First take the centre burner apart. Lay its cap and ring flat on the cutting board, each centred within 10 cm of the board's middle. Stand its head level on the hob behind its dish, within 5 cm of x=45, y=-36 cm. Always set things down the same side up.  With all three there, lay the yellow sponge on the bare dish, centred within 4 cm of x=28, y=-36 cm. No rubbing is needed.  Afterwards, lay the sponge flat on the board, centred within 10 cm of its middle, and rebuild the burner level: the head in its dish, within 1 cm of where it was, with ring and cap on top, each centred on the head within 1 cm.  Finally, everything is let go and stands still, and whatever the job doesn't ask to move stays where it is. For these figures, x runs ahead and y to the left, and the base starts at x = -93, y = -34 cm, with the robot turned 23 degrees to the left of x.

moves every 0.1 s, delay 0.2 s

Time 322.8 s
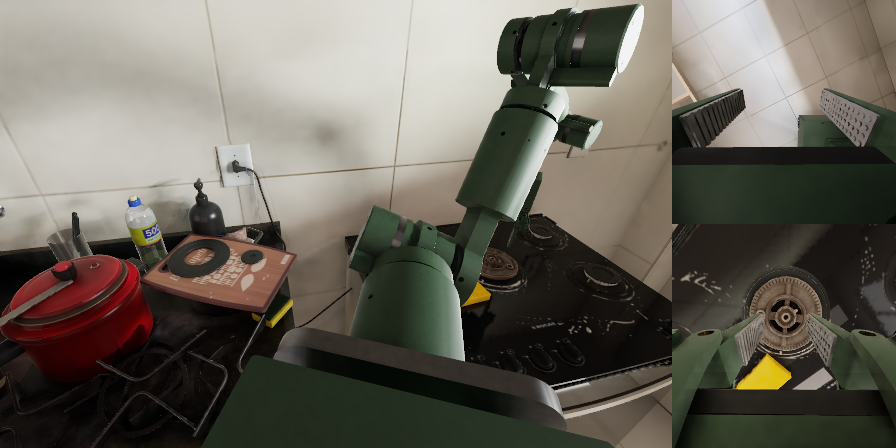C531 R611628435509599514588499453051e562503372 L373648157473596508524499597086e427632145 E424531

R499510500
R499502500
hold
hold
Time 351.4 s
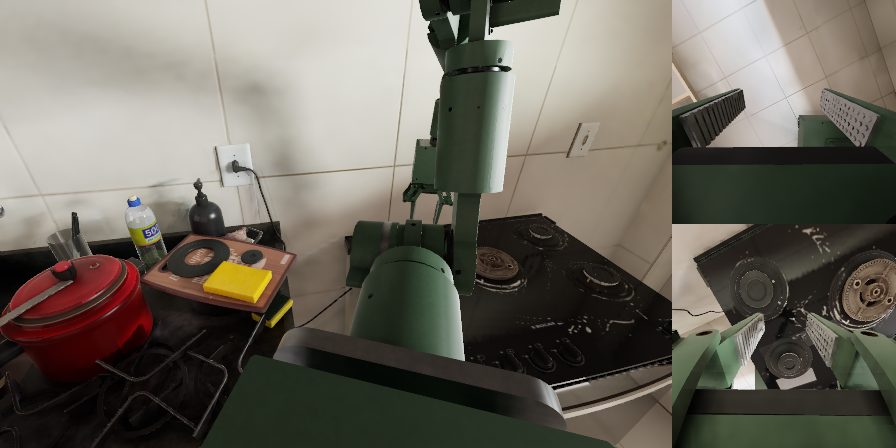C531 R552608431502599511599499484052e526486359 L373648157473596508524499597086e427632145 E424531

R438491493499492500500
R436491492499492500500
R437493491499493499500
R437494490499493499500
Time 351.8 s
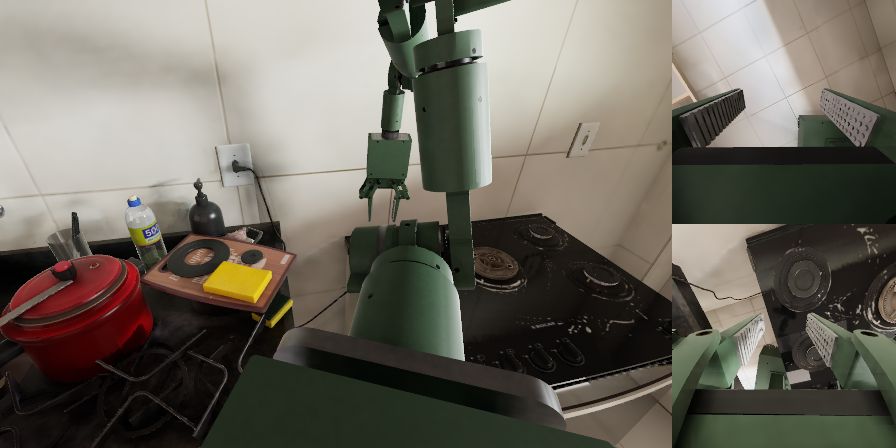C531 R523604428501600510600499497052e512485353 L373648157473596508524499597086e427632145 E424531

R437495489499492500500
R436495488499492500500
R437496486499492499500
R438498485499492499500
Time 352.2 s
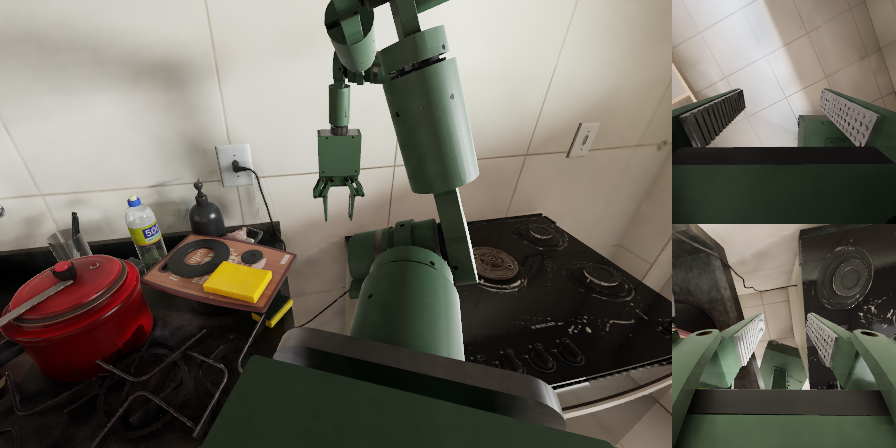C531 R495602424500600508600499508052e500487347 L373648157473596508524499597086e427632145 E424531

R438499483499492500500
R438500482499492500500
R439501482499493500500
R438501481499492500500
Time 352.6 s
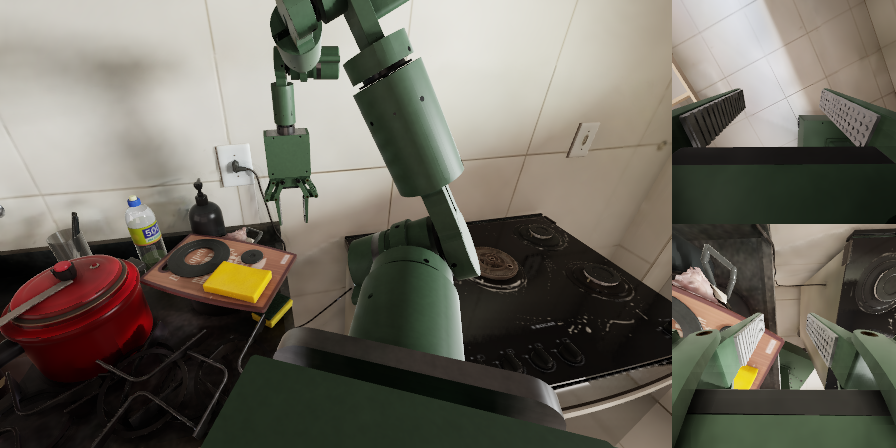C531 R468600417499600507598499520052e488491343 L373648157473596508524499597086e427632145 E424531

R441501482499492499500
R444501484499493499500
R455506487499495500500
R465512489500496500500
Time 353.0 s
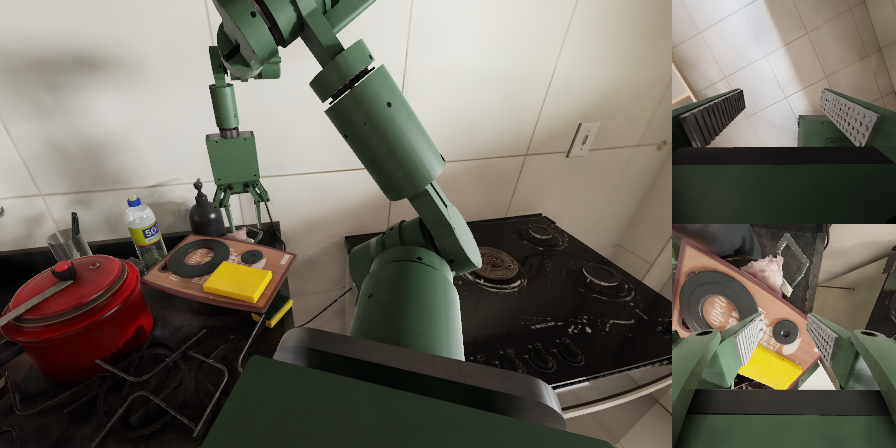C531 R441600410499600505595499531052e477496341 L373648157473596508524499597086e427632145 E424531

R482515494
R494516498
R498509499
R500503499
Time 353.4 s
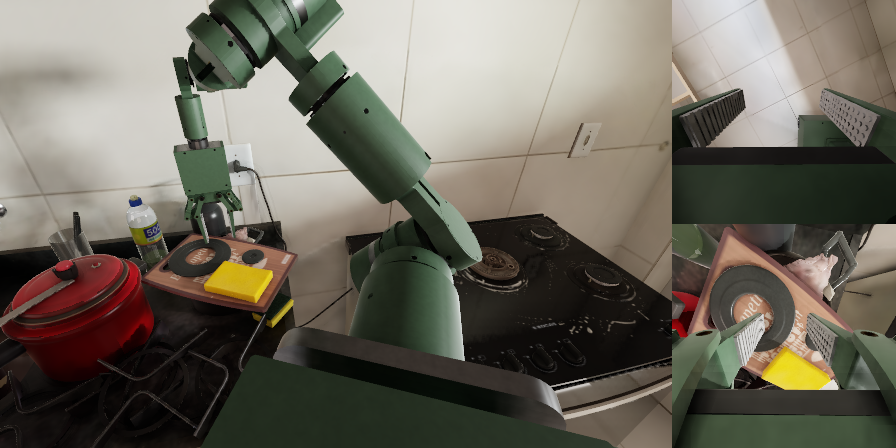C531 R429605406499600505593499536052e471501342 L373648157473596508524499597086e427632145 E424531

hold
hold
hold
R499505500
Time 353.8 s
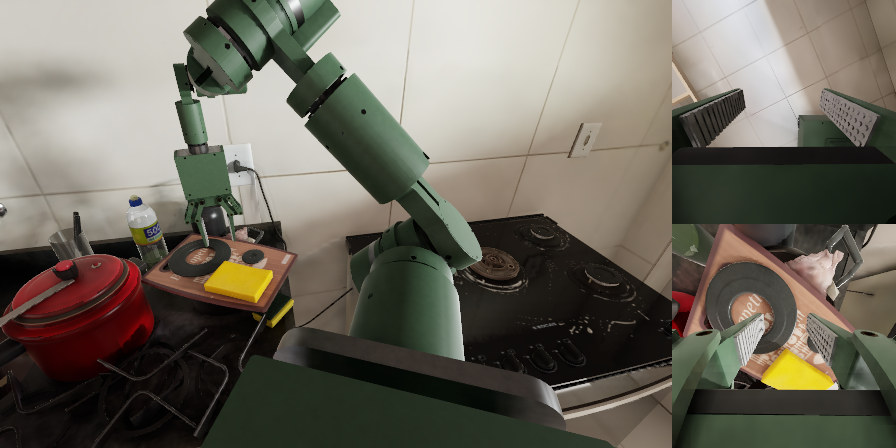C531 R429607406499600504593499536052e470502342 L373648157473596508524499597086e427632145 E424531

R499509500499499500500
R500513500
R500516500
R500513500
R501509500
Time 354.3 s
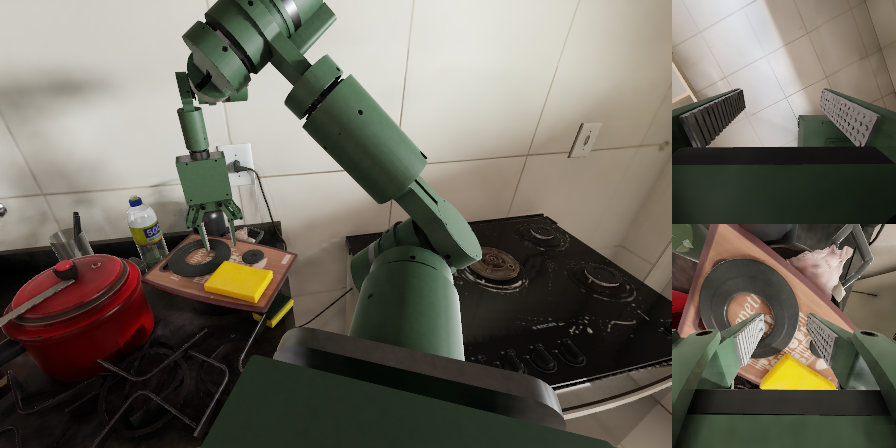C531 R428611406499600504593500537052e469503343 L373648157473596508524499597086e427632145 E424531

R501505500
hold
hold
hold
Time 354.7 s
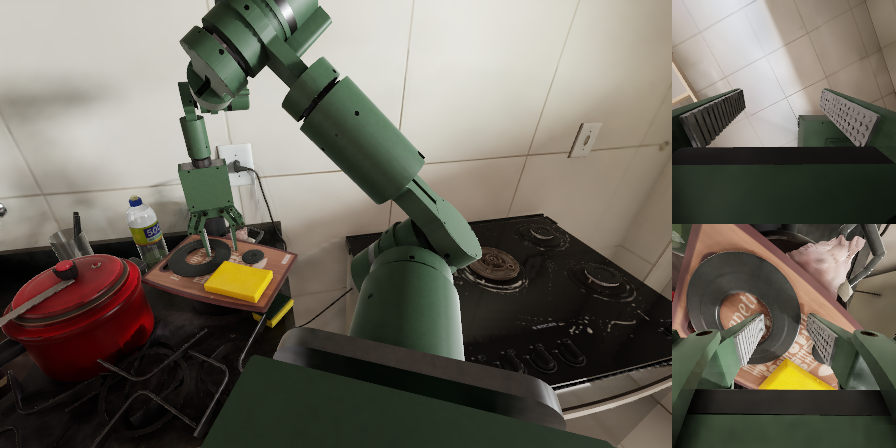C531 R429614406499600504593500537052e468503343 L373648157473596508524499597086e427632145 E424531

R500500500500500501494
R500500500500500501494
R500500499500500500487
R500500500500500500487
R500500500500500500487
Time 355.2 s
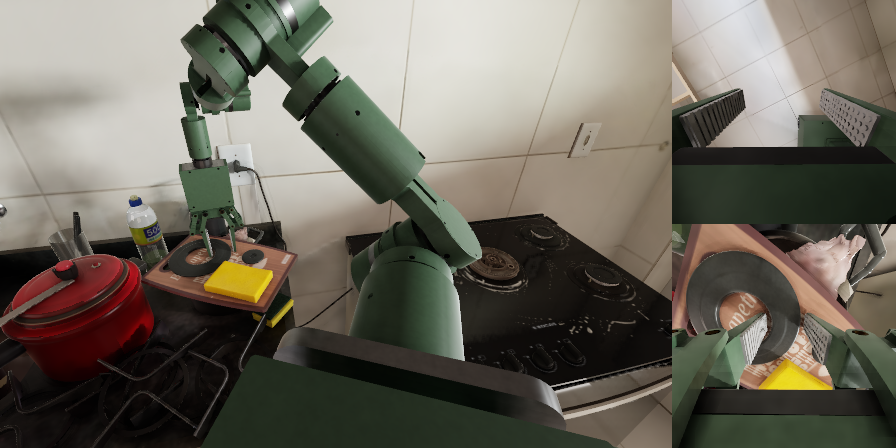C531 R429614406498600504593500537045e469503343 L373648157473596508524499597086e427632145 E424531

R500500500500500500487
R500500500500500500494
R500491500500500500494
R500481500500500500494
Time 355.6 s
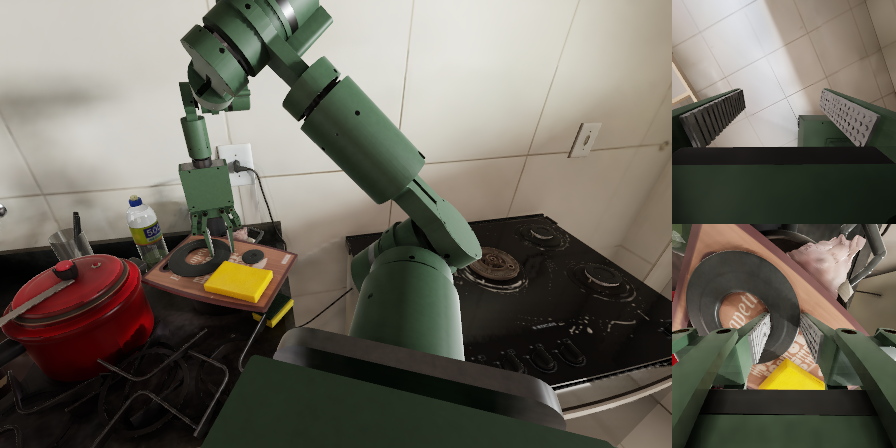C531 R429614406498600504593500537038e469503343 L373648157473596508524499597086e427632145 E424531

R505471502500501500504
R512465504500503500500
R533477511500509501500
R552491517500513501500
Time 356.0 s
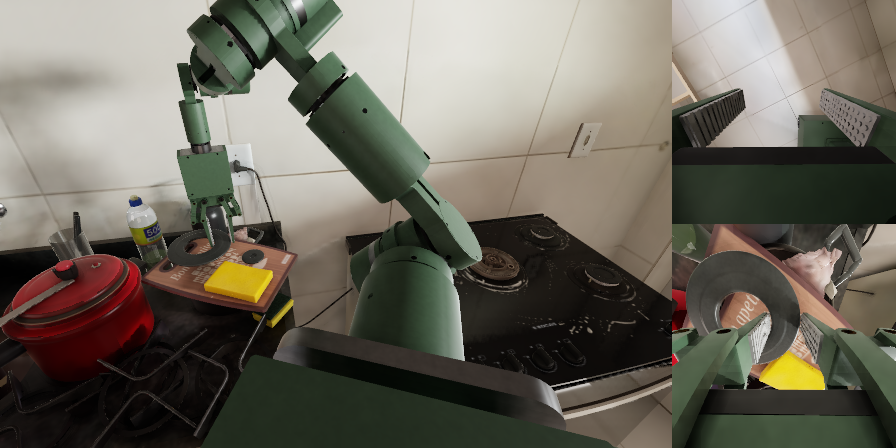C531 R431605406499600503594500535038e472500343 L373648157473596508524499597086e427632145 E424531

R561497518499515500500
R564499519499516500500
R564499519500516500500
R564499518500516500500
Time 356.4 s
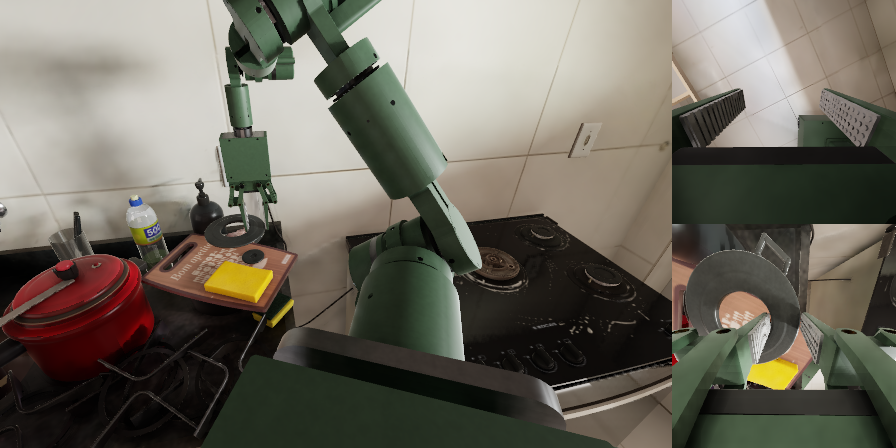C531 R453601413499600503599500516038e481494344 L373648157473596508524499597086e427632145 E424531

R564500516499516501500
R565502515499516501500
R566503513499517500500
R566504510500517500500
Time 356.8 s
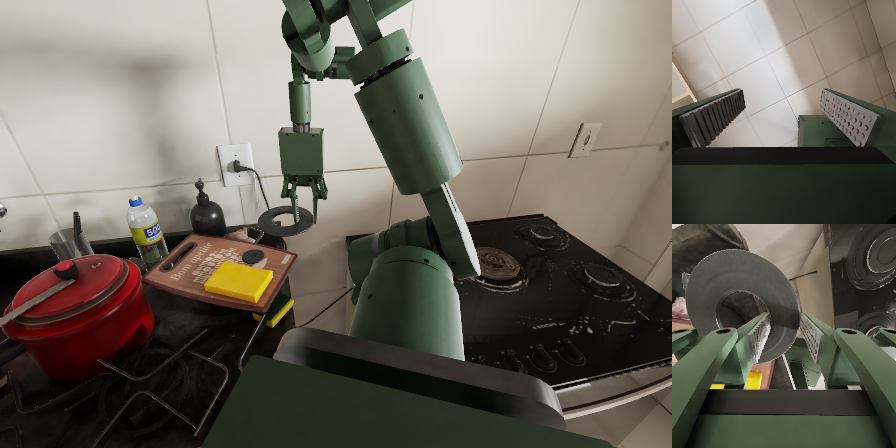C531 R482601421499600503600501491038e491490348 L373648157473596508524499597086e427632145 E424531

R566506508500516500500
R567506507499516501500
R567507505499516501500
R567508503500516500500
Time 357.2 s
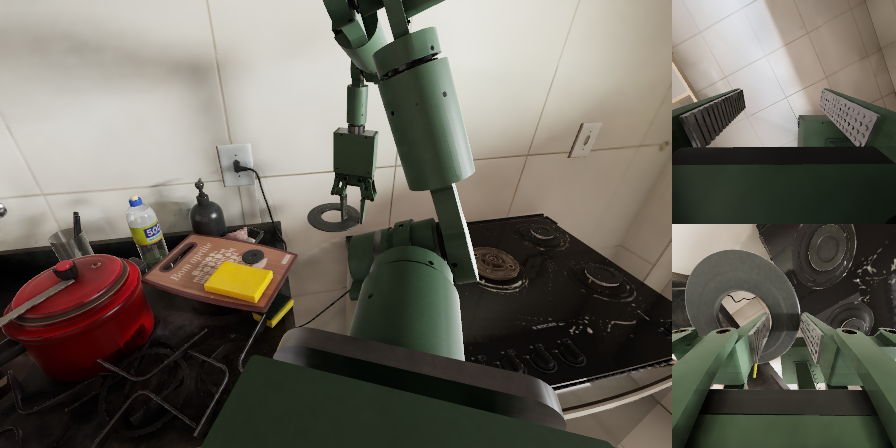C531 R512603425500600502594501466038e501488354 L373648157473596508524499597086e427632145 E424531

R567509501500517500500
R566510499499517500500
R567511498499516500500
R566512497500515501500
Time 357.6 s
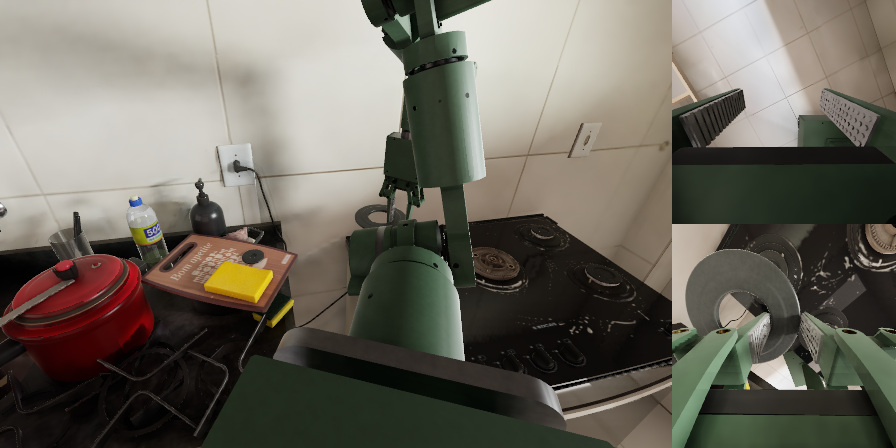C531 R541607426500600502582501443038e514488362 L373648157473596508524499597086e427632145 E424531

R566512496500516501500
R566512496499517500500
R567512497499516500500
R567512496500516500500
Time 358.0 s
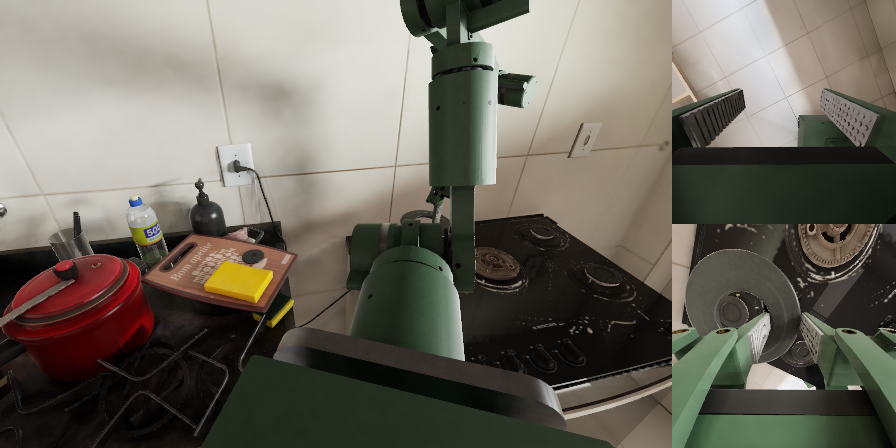C531 R570612425500600501566501425038e528491371 L373648157473596508524499597086e427632145 E424531

R565512496500516501500
R567513496499516501500
R555523497499513500500
R546533498500511500500
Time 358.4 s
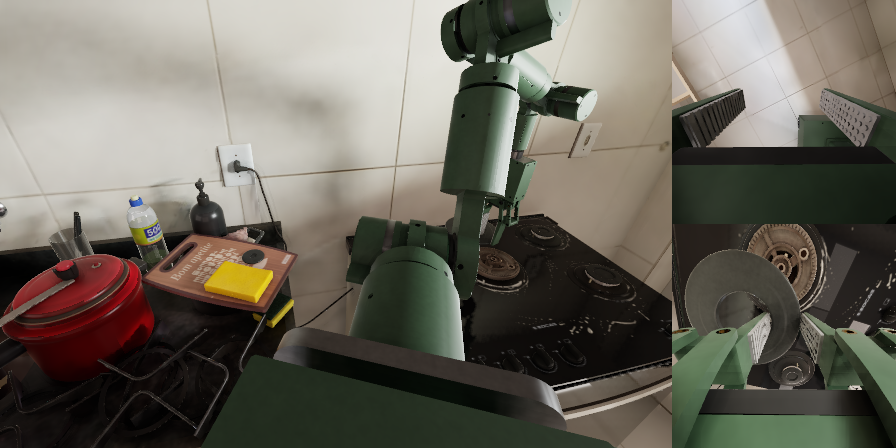C531 R600616423500600501545501411038e545500379 L373648157473596508524499597086e427632145 E424531

R525536498500507500500
R508537499
R502528500
R499519500
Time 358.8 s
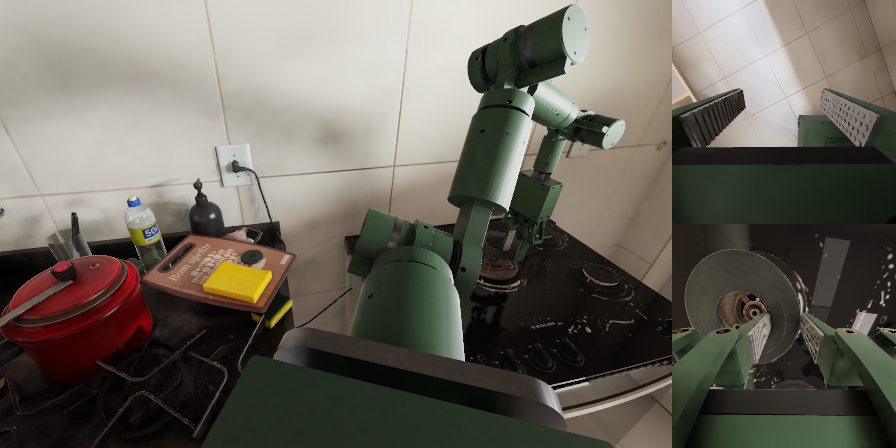C531 R616628422500600500533500406038e558510384 L373648157473596508524499597086e427632145 E424531

R499509500
hold
hold
hold
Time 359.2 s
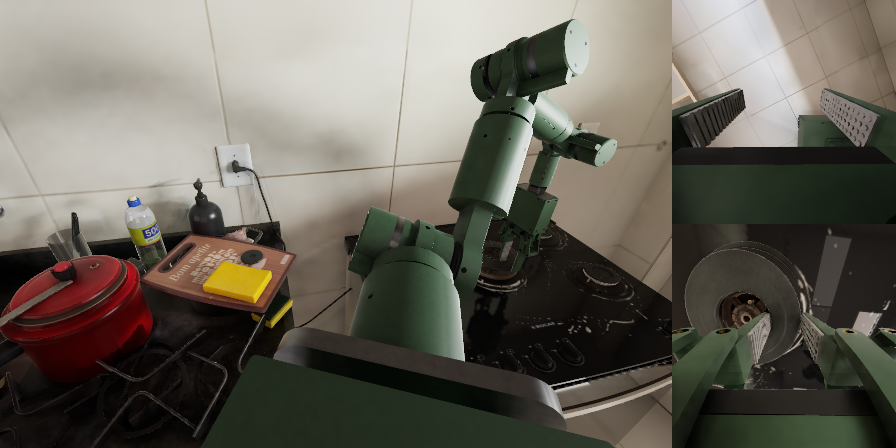C531 R616637422500600500532500405038e560513386 L373648157473596508524499597086e427632145 E424531

R500503500
R499506499
R498509499
R499510500
R499508500
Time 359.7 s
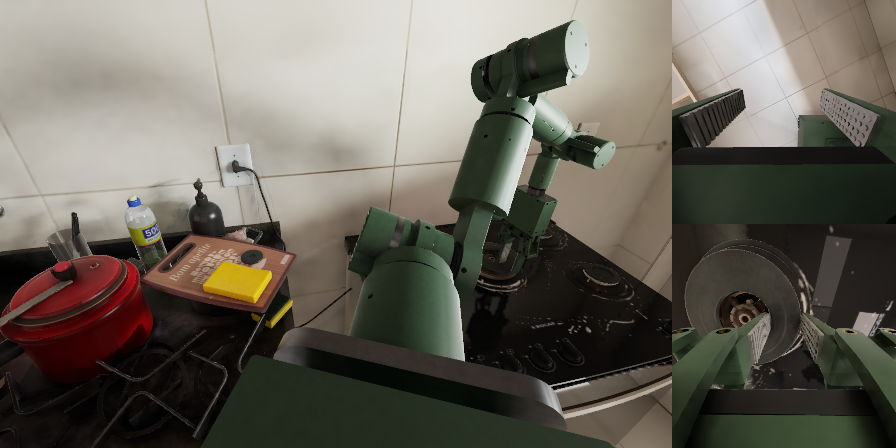C531 R616639422500600500532500405038e561514386 L373648157473596508524499597086e427632145 E424531

R500506500
R500503500
hold
hold
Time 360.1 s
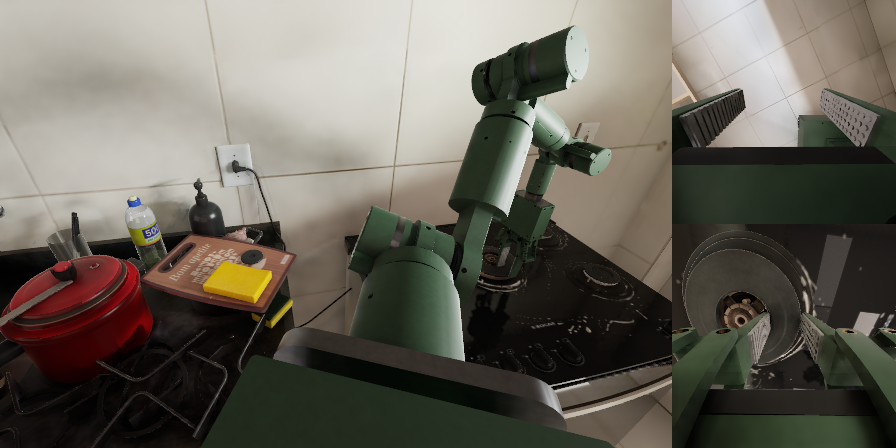C531 R615642422500600500532500405038e561515387 L373648157473596508524499597086e427632145 E424531

hold
R500500500500501500514
R500500500500501500508
R500490500500498500505
R500481500500495500500
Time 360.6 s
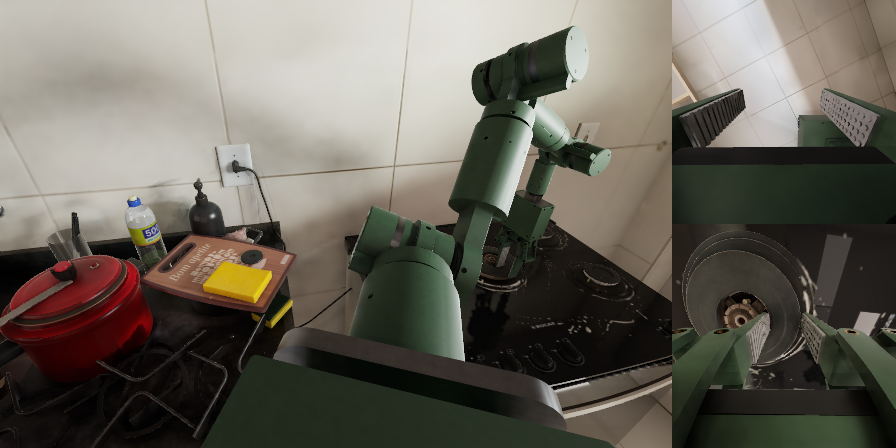C531 R615642422500600500532500405043e561515387 L373648157473596508524499597086e427632145 E424531

R499470500500492500500
R498461500500490500500
R483457502501486499500
R466456503501482499500
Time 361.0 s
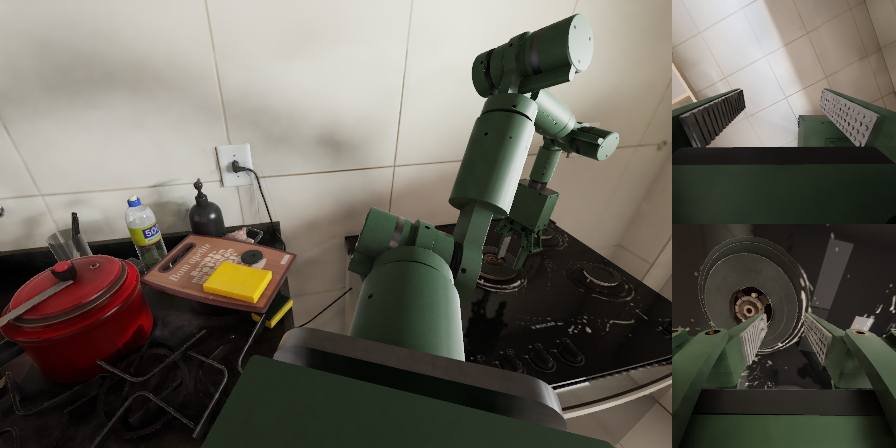C531 R615632421499600500541500409046e558510384 L373648157473596508524499597086e427632145 E424531

R451469503501482500500
R440482504501483500500
R438487504500484499500
R436488503500484499500
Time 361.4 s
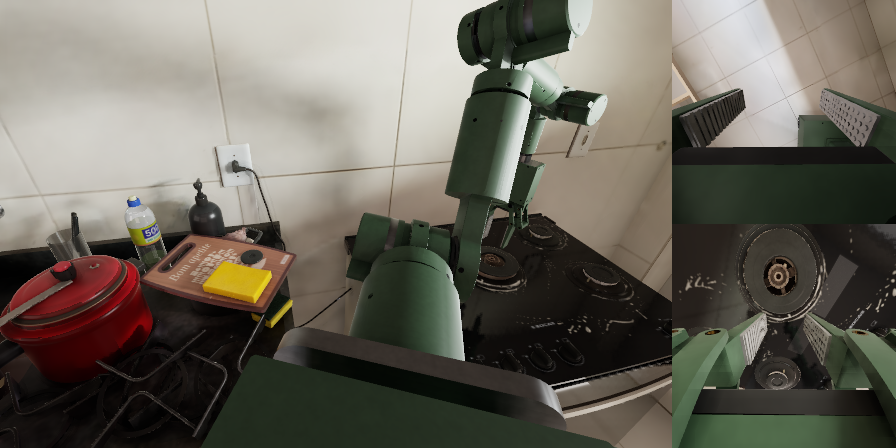C531 R597617423500600501563501423046e547498376 L373648157473596508524499597086e427632145 E424531

R437488503500484500500
R437488504500484500500
R436489503501483500500
R436489503501483500500
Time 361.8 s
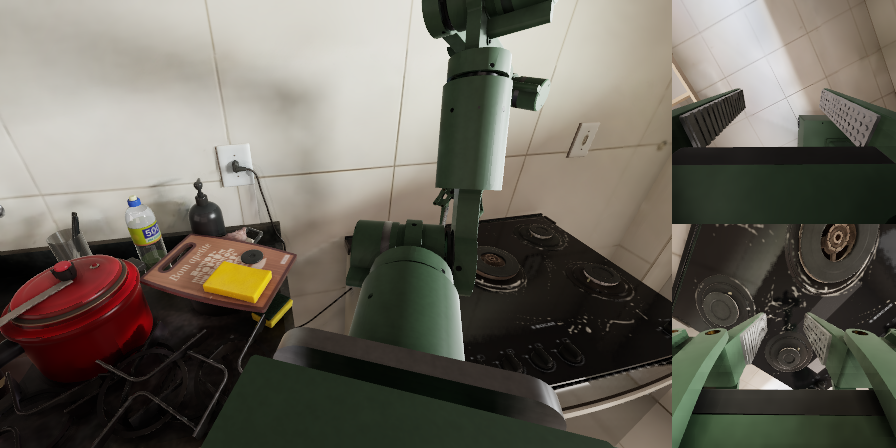C531 R573612424500600501579501438046e533491369 L373648157473596508524499597086e427632145 E424531

R437489502500484499500
R436490501500484499500
R438491499501484500500
R437491498501484500500
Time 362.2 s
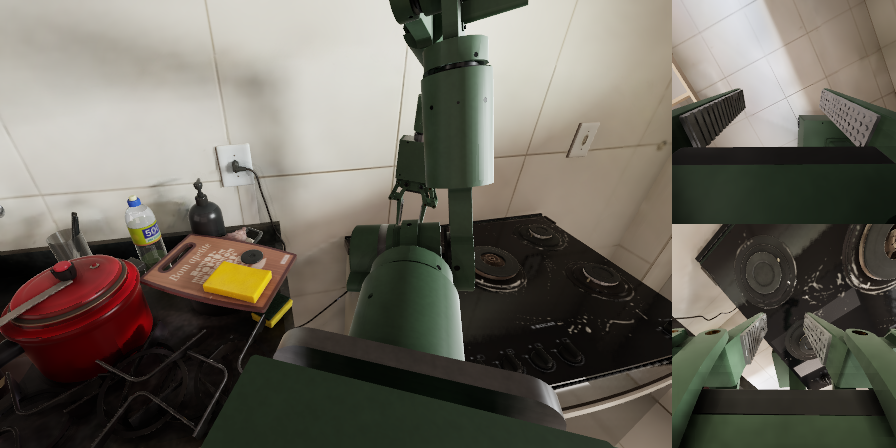C531 R541607426500600502593501464046e518487361 L373648157473596508524499597086e427632145 E424531

R435492495500483500500
R436493493500483500500
R436495490501484499500
R436496488501484499500
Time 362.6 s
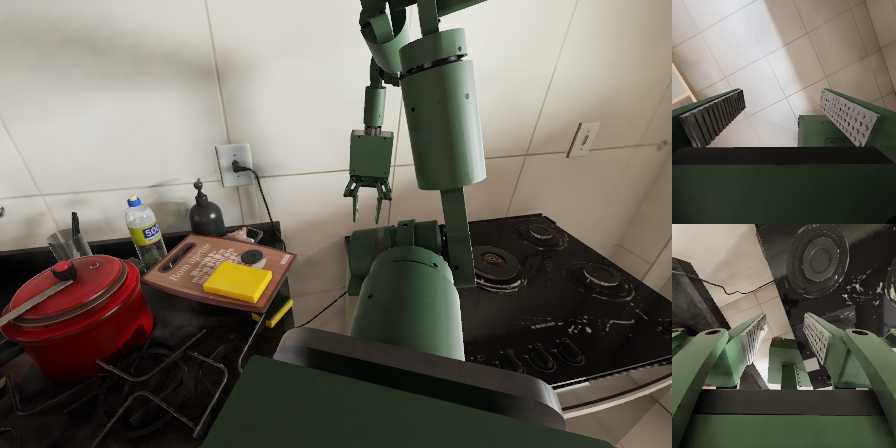C531 R513603425499600502599501489046e508486354 L373648157473596508524499597086e427632145 E424531

R438497484500483500500
R439498480500483500500
R439500476500483500500
R442502474501484500500
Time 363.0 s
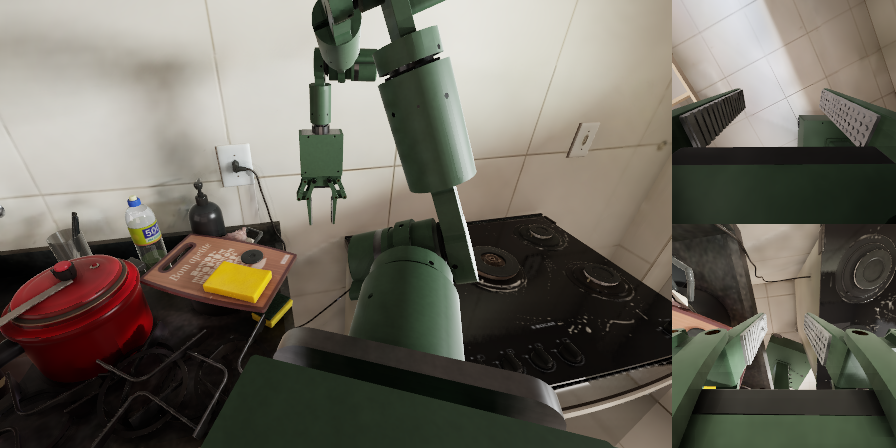C531 R485601419499600503599501514046e498487347 L373648157473596508524499597086e427632145 E424531

R444502474501485499500
R446502475500485499500
R458507480500488500500
R468512484500491500500
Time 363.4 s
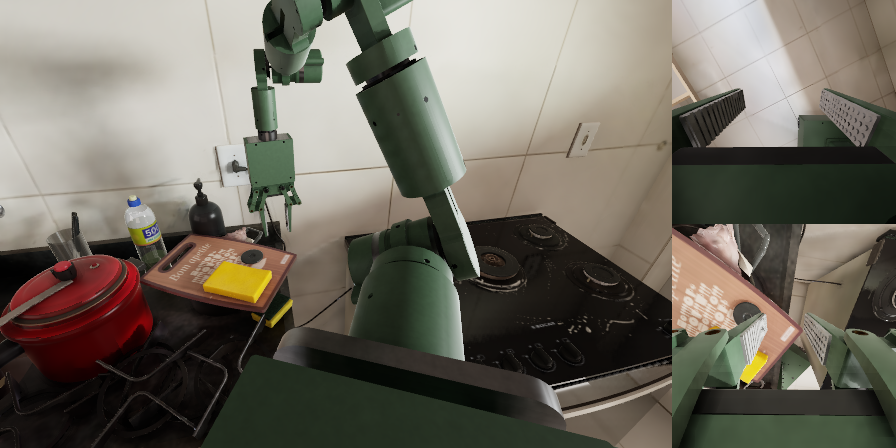C531 R459602408499600503592500538046e490489340 L373648157473596508524499597086e427632145 E424531

R482515491500495500500
R494517497
R499510499
R500503499
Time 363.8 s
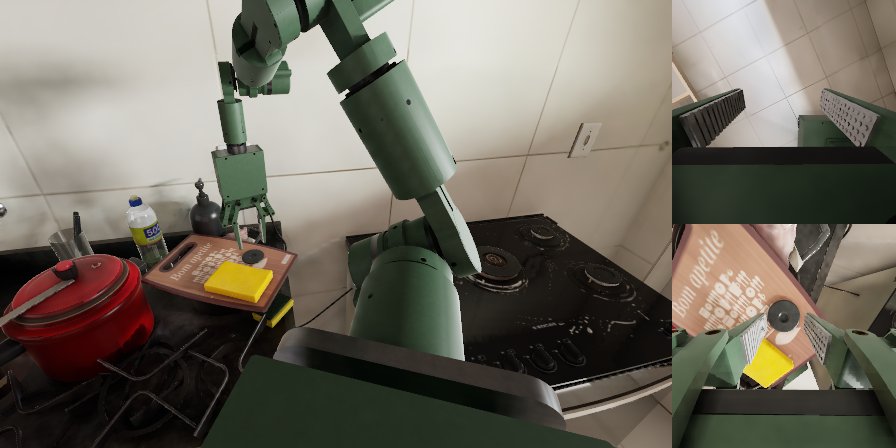C531 R448607403498600504588500548046e484492339 L373648157473596508524499597086e427632145 E424531

hold
hold
R500504500500500500518
R500509500500500500518
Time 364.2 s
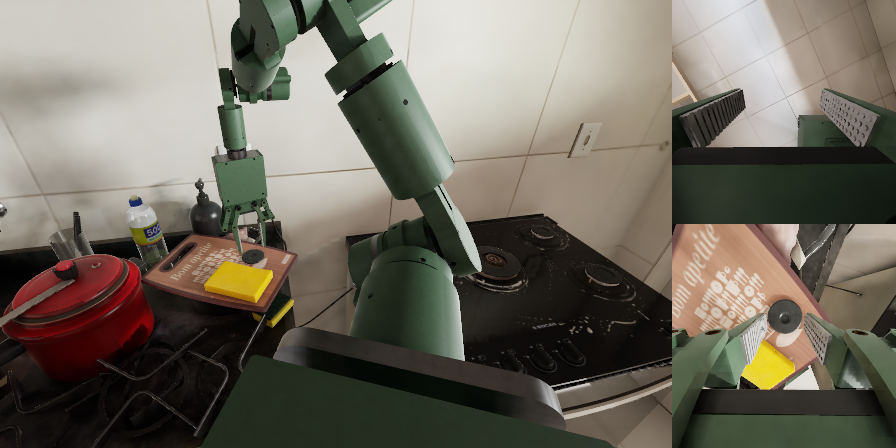C531 R448608402498600503588500548046e484492339 L373648157473596508524499597086e427632145 E424531

R500513500500500499514
R501515500
R501512499
R500508499
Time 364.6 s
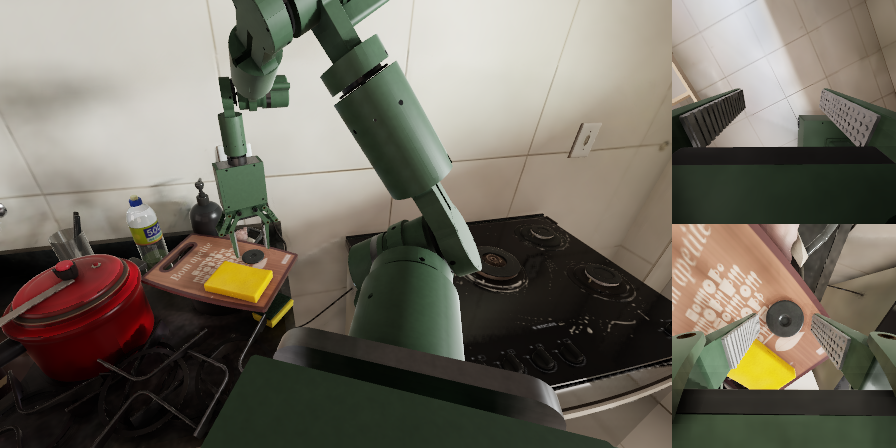C531 R448613403499600504588499548063e482493340 L373648157473596508524499597086e427632145 E424531

R500504500
hold
hold
hold
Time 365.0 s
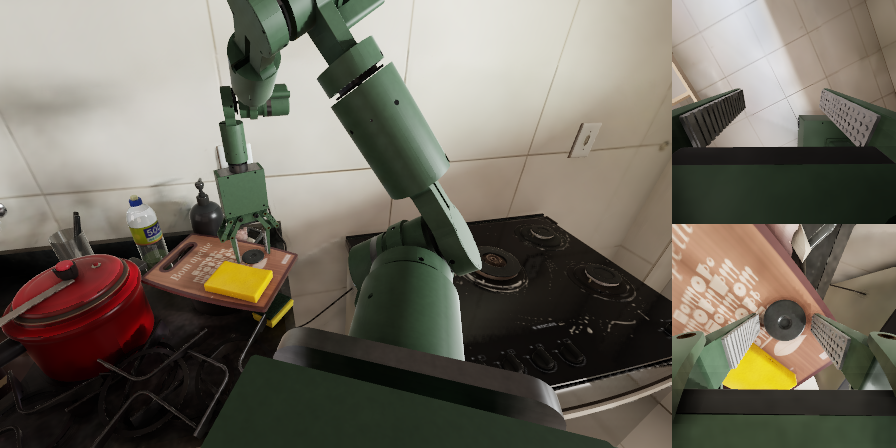C531 R448615402499600503588499548063e481494341 L373648157473596508524499597086e427632145 E424531

R500501500500500500494
R500501500500500500494
R500500499500500500494
R500500500500500500487
R500500500500501500487
R500500500500500500487
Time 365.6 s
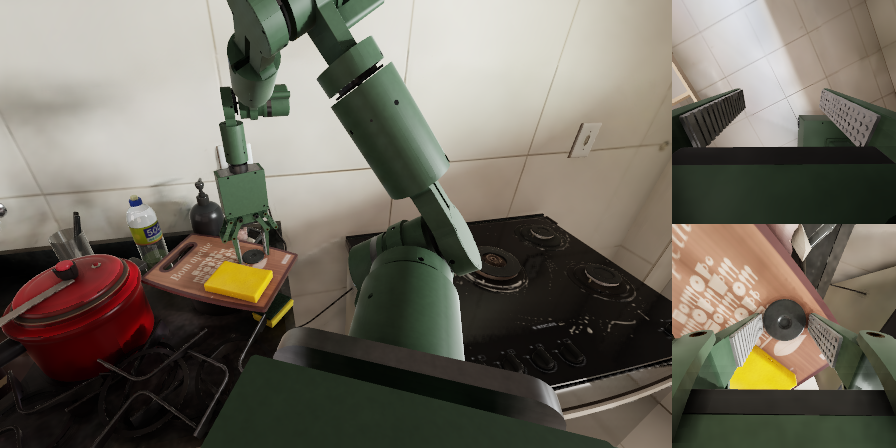C531 R448616402499600503588499548054e481494341 L373648157473596508524499597086e427632145 E424531

R500501500500500500487
R500501500500500500494
R500492500500500500494
R500484500500500500494
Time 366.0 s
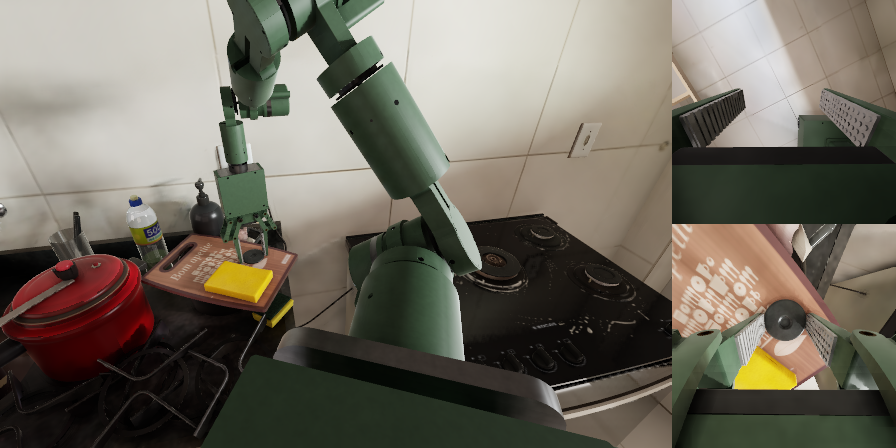C531 R448616402499600503588499548051e481494341 L373648157473596508524499597086e427632145 E424531

R502475502501501500504
R505469503
R520476511500505501500
R536484518500509501500
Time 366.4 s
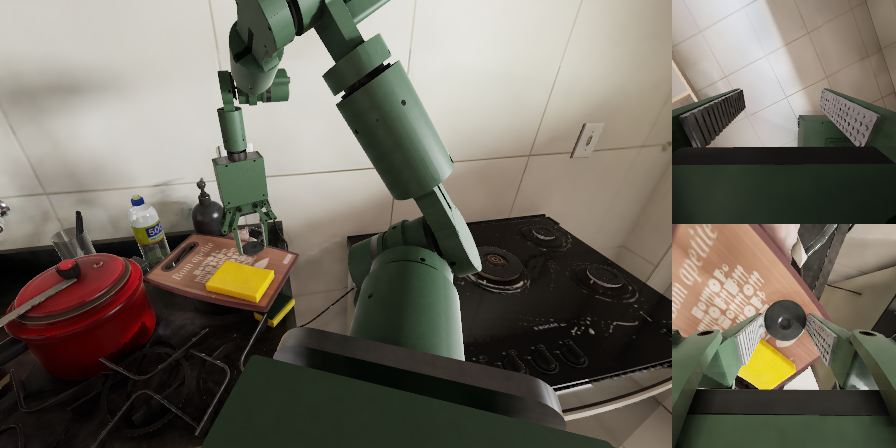C531 R449608402499600504588499548051e484492339 L373648157473596508524499597086e427632145 E424531

R547492521500511500500
R554497525499512500500
R556499526499513500500
R559499527500513500500
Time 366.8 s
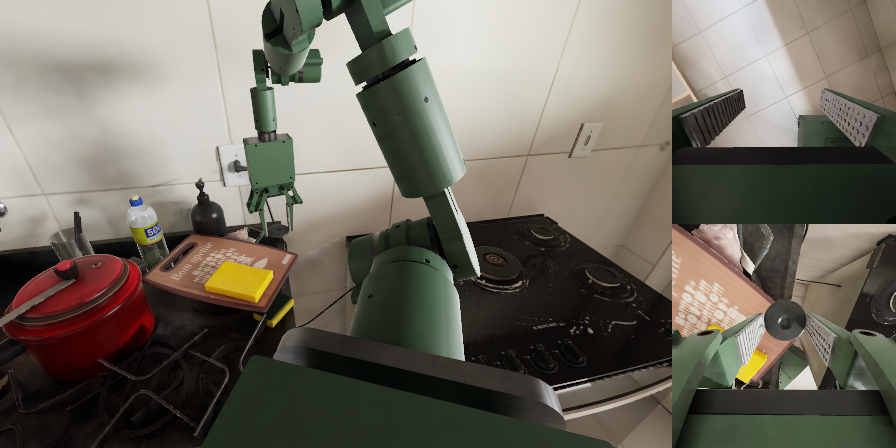C531 R463602409500600504593499538051e491489340 L373648157473596508524499597086e427632145 E424531

R561501524500513501500
R562503521500514501500
R563505517499514500500
R562507515499513500500
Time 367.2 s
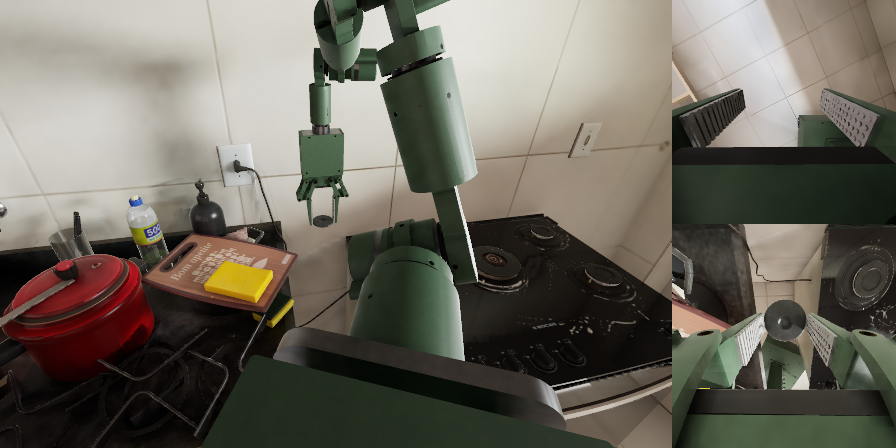C531 R493602421500600503599499516051e502487349 L373648157473596508524499597086e427632145 E424531

R562508513500513501500
R564509511500514501500
R563511509499514500500
R564512508499514500500
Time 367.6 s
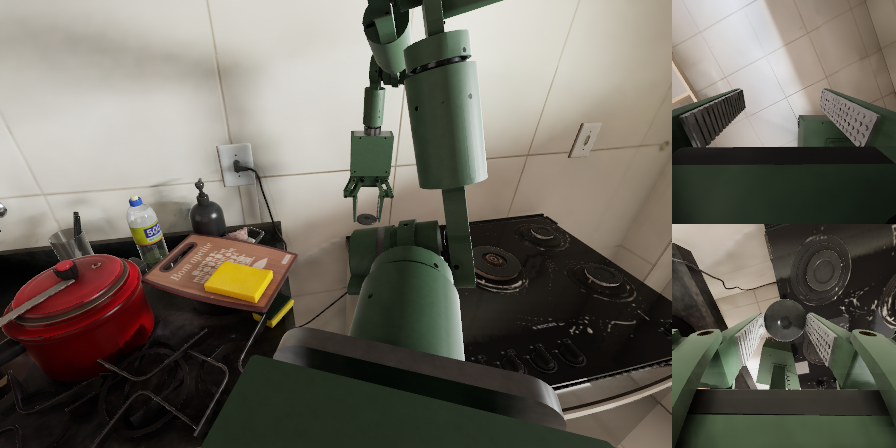C531 R521605428500600503600500496051e513487357 L373648157473596508524499597086e427632145 E424531

R564513507499513500500
R563513505500513500500
R565514504500514501500
R563514504499513501500
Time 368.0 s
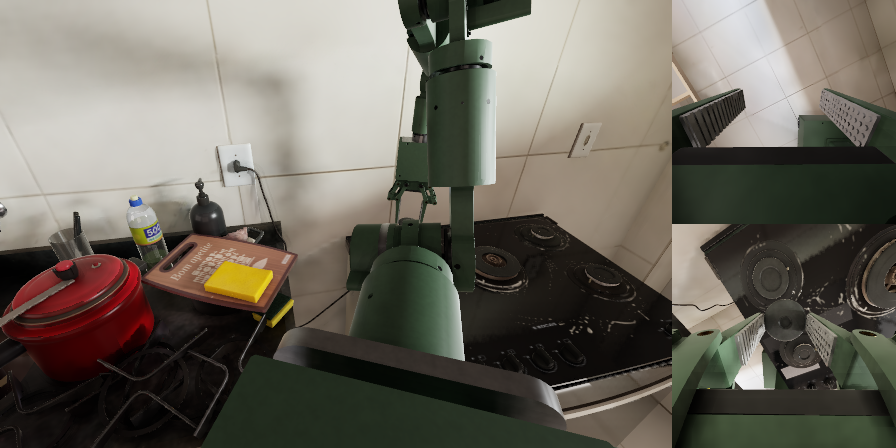C531 R549610431501600502597499475051e525489366 L373648157473596508524499597086e427632145 E424531

R564515504499513500500
R563515504500513500500
R564515504500513501500
R564515503499513501500
